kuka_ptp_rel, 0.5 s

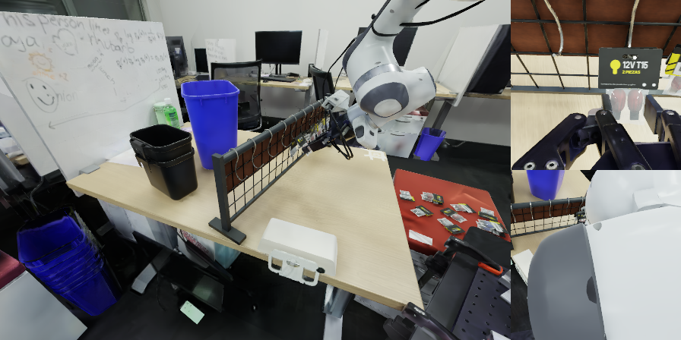R joints 43 26 -45 -131 127 149 51, 619 -13 144, 70 23 -68, 31 -95 0, 37. Camera 229 513 460, 67 -51 -54, -61 -79 -1

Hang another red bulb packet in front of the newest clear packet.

PTP_REL {A1 -1.33, A2 3.04, A3 -0.10, A4 -1.59, A5 11.03, A6 -9.78, A7 -9.16}
GRIP(26.3)
